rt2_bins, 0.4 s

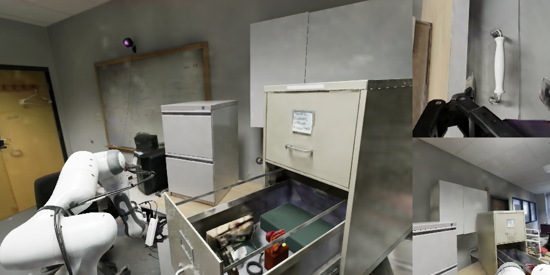R 588 228 -49, 82 -39 -42, -47 -3 -88, 80. Camera -155 -573 764, 80 55 -23, 56 -83 -5

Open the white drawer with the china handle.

0 156 114 113 129 128 128 120
